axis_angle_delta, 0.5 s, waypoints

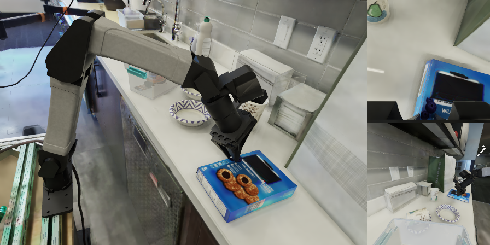R 432 -155 53, 58 -1 -81, 27 -94 21, 22. Camera 111 -522 463, 35 75 -56, 92 -37 9

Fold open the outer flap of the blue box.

position: -0.4 -0.1 -1.0; rotation: -0.59 0.62 0.52 3.8; gripper: 2.1
